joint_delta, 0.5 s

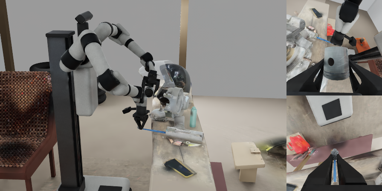R joints -47 37 -85 -108 -48 -1 -68, 298 -23 25, -1 -2 -100, 26 96 -2, 11. L joints -44 79 -64 -118 38 4 -54, 325 124 180, -11 -77 -63, -98 -3 20, 58. Camera 509 -1747 851, -11 93 -34, 99 11 0

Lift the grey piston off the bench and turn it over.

R493462587636526376525493 L500500500500500500500493
